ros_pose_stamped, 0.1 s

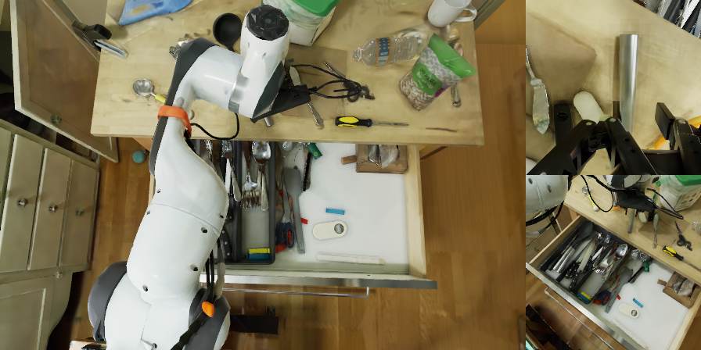R 783 -159 278, 8 7 -99, -44 90 3, 44. Camera 412 -212 1127, 19 2 -98, 10 -100 0
pose: {position: {x: 0.7831, y: -0.1591, z: 0.2784}, orientation: {x: -0.227, y: 0.972, z: 0.025, w: 0.045}}
gripper: {position: 0.0437}

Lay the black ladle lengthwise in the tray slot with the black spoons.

pose: {position: {x: 0.7844, y: -0.1621, z: 0.2822}, orientation: {x: -0.240, y: 0.970, z: 0.008, w: 0.034}}
gripper: {position: 0.0440}
